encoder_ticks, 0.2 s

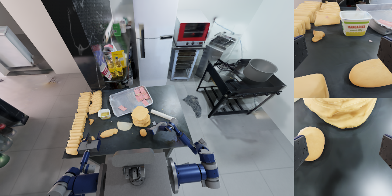R joints -65 73 56 -119 28 92 20, 430 -119 93, 46 35 -82, 48 -87 -10, 86. L joints -45 -89 107 -146 32 34 -22, 393 408 127, 94 3 -34, 3 -100 1, 86. Camera -65 -45 1167, 62 -4 -78, -8 -100 -1
1307,2876,2688,695,2365,3093,2274,86,1538,1030,3267,390,2414,2429,1801,86

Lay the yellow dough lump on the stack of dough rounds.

1349,2921,2576,719,2306,3098,2333,86,1538,1030,3267,390,2414,2429,1801,86
